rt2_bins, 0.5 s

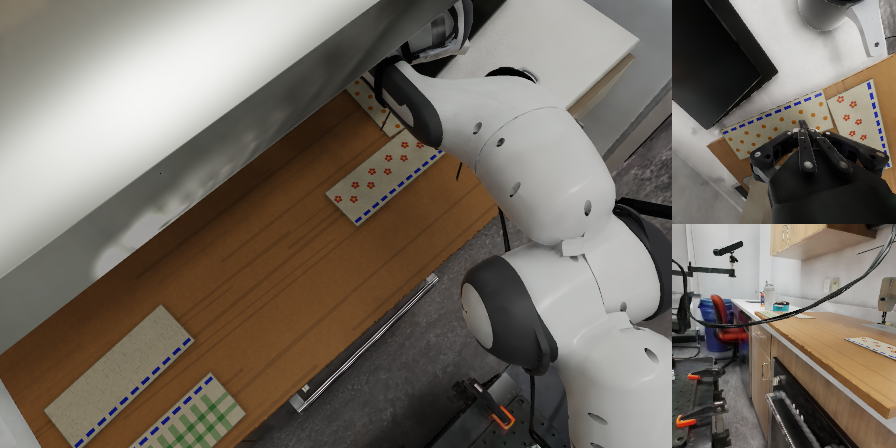R 698 -344 86, 0 -1 -100, -88 48 0, 0. Camera 325 141 907, 28 -26 -93, -68 -73 0

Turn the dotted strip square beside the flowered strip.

0 128 129 128 128 128 128 255
